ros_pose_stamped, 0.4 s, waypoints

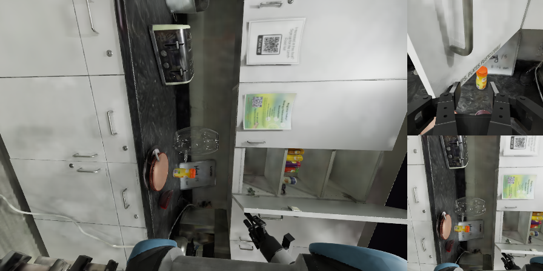R 322 -239 482, 78 -43 -45, -48 -88 0, 40. Camera 184 462 326, 69 -72 -9, 7 -5 100
pose: {position: {x: 0.3224, y: -0.2389, z: 0.4817}, orientation: {x: 0.826, y: -0.212, z: 0.506, w: 0.132}}
gripper: {position: 0.0399}

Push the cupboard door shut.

pose: {position: {x: 0.4951, y: -0.1930, z: 0.4923}, orientation: {x: 0.781, y: -0.245, z: 0.548, w: 0.172}}
gripper: {position: 0.0401}
